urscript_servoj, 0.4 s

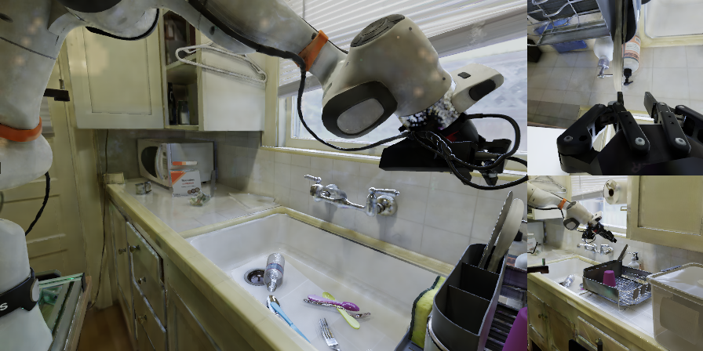R joints -27 27 9 -96 35 172 -55, 786 -296 462, 75 -13 -65, 4 99 -15, 33. Camera 217 -527 556, 45 87 -19, 89 -46 1
servoj([-0.4636, 0.4779, 0.1520, -1.6736, 0.6088, 2.9945, -0.9525])
rq_move(155)

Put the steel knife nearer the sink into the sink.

servoj([-0.5610, 0.5937, 0.2904, -1.5558, 0.6781, 3.0669, -1.0728])
rq_move(167)
